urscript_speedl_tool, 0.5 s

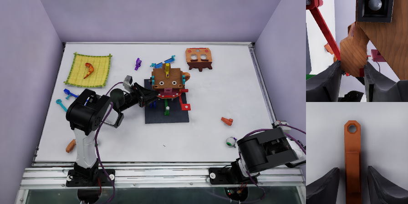R 518 934 302, -1 70 72, 100 1 1, 32. L 22 835 508, 84 3 54, 1 -100 4, 27. Camera 954, 1 87 49, 100 -1 0

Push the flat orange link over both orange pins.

speedl(in_tool([-0.001, 0.000, 0.001, 0.00, 0.00, 0.01]), a=5) # right
rq_move(255) # right
speedl(in_tool([0.000, 0.000, 0.000, 0.00, 0.00, 0.00]), a=5) # left
rq_move(255) # left
